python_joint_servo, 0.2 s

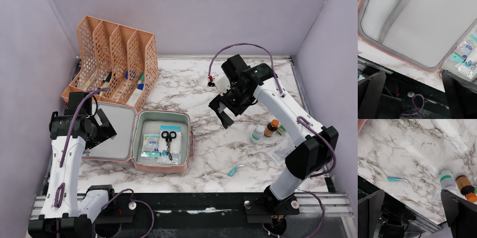R joints 28 96 97 -77 -4 -18, 278 -151 207, 17 18 -97, 73 -69 0, 86. L joints 2 58 63 -72 -6 -28, 183 319 195, 37 13 -92, 53 -85 10, 88. Camera -172 50 968, 50 -1 -87, -1 -100 1
right.servo_j([0.490, 1.680, 1.690, -1.338, -0.067, -0.319])
right.gripper.move(0.086)
left.servo_j([0.043, 1.010, 1.106, -1.262, -0.100, -0.494])
left.gripper.move(0.088)

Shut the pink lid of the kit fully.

left.servo_j([0.264, 0.937, 1.015, -1.201, 0.122, -0.469])
left.gripper.move(0.089)
